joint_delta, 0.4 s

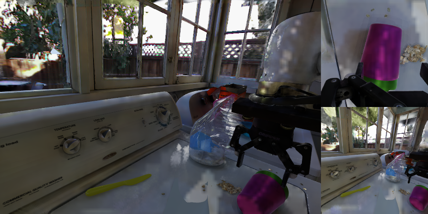R joints 40 11 -9 -129 11 141 103, 458 294 77, -5 10 -99, 99 15 -3, 88. Camera 347 679 313, 78 -57 -26, -57 -82 7

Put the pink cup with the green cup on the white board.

R353497545445961477010499
